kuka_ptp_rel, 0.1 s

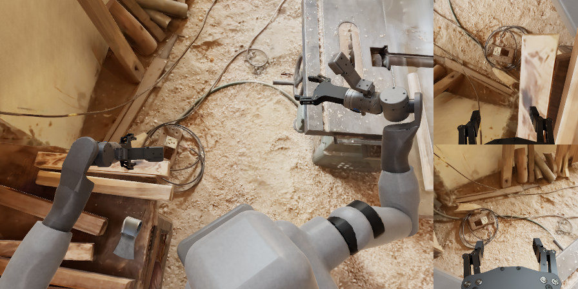R joints -25 42 58 -119 14 56 69, 369 -430 210, 77 31 -56, 39 -92 3, 72. L joints -91 44 90 -96 -5 20 -70, 487 123 119, 23 -23 -95, -82 48 -32, 72. Camera 118 29 1003, 27 -16 -95, -50 -87 0

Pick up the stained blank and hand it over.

L: PTP_REL {A1 -2.47, A2 0.03, A3 3.21, A4 0.59, A5 0.16, A6 -1.08, A7 0.11}
